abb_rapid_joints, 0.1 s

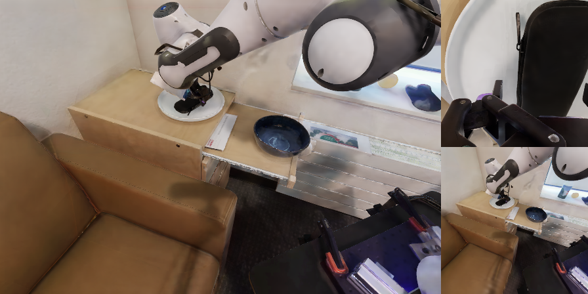R joints 25 75 -6 -47 -18 128 91, 779 255 32, 26 -24 -93, 83 55 10, 85. Camera 83 430 492, 65 -28 -71, -34 -94 5
MoveAbsJ [25.5,75.0,-5.6,-47.5,-17.6,128.3,90.6], vmax, fine, tool0;
g_MoveTo 85.0;

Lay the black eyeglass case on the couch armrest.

MoveAbsJ [24.3,78.7,-5.0,-42.0,-17.2,127.9,88.6], vmax, fine, tool0;
